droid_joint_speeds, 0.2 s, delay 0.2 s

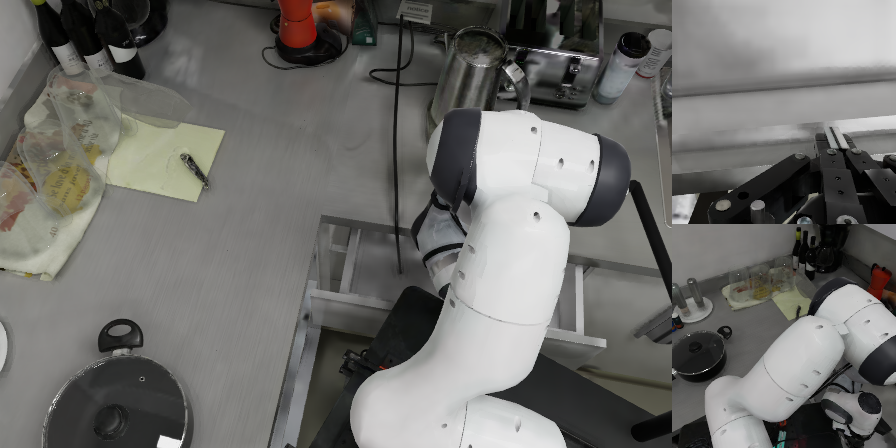R joints -75 38 3 -146 60 188 121, 368 11 -42, 3 -10 -99, 29 -95 11, 0. Camera -174 62 1142, 42 25 -87, 52 -85 0

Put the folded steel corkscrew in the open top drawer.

[0.88, -0.70, -0.77, -0.43, -0.82, -0.43, -0.20, 0.51]
